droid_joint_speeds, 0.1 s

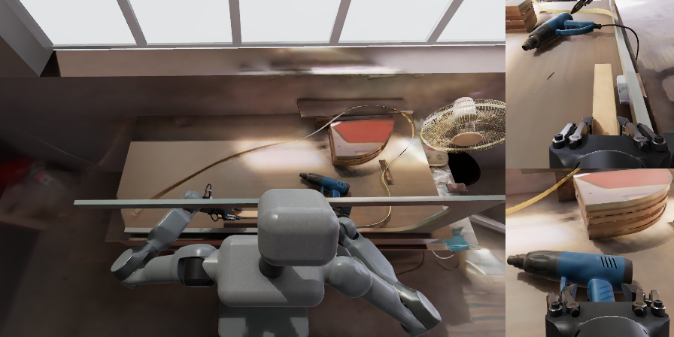R joints 73 -38 -139 134 69 -23 46, 392 -371 101, 75 -18 -64, -21 -98 3, 69. L joints 59 -30 -3 -109 -19 7 59, 301 103 73, -1 -82 -58, -100 1 0, 33. Camera -109 39 1344, 47 1 -88, 0 -100 -1

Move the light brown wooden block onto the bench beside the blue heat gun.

[0.00, 0.00, 0.00, 0.00, 0.00, 0.00, 0.00, 0.21, -0.25, -0.18, 0.11, 0.16, 0.07, 0.08, 0.07, 1.00]
